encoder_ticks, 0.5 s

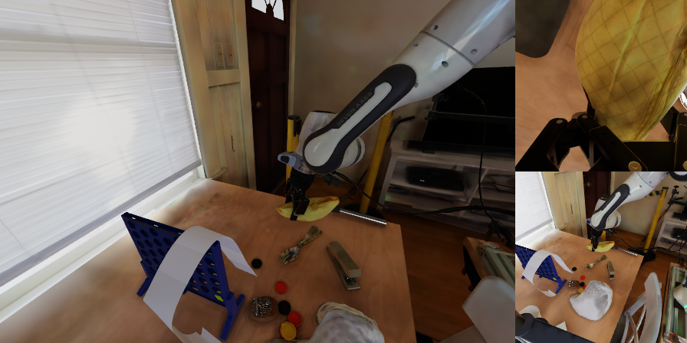R joints -21 30 11 -116 13 156 -59, 636 -100 77, 21 14 -97, -58 81 0, 66. Camera 471 432 532, 41 -78 -47, -89 -44 -5
1805,2387,2171,724,2191,3820,1376,66

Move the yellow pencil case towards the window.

1807,2392,2167,737,2188,3811,1381,26
